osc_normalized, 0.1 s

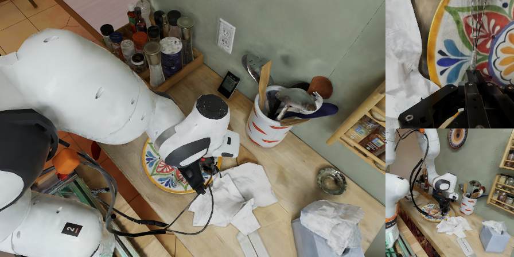R 388 -65 32, -3 1 -100, 14 99 1, 6. Camera 157 -259 824, 34 35 -87, 73 -69 1

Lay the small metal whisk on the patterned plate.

[0.000, 0.000, 0.000, 0.000, 0.000, 0.000, 0.94]
